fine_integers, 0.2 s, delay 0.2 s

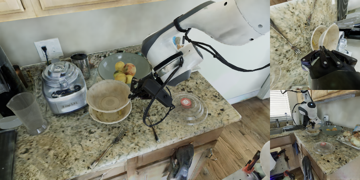R 548 211 139, 37 55 -75, 45 60 66, 8. Camera 19 450 741, 65 -31 -69, -43 -90 0
54846,21142,13924,8577,26288,10118,762

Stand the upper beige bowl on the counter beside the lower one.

54623,21118,14124,8501,26340,10176,731
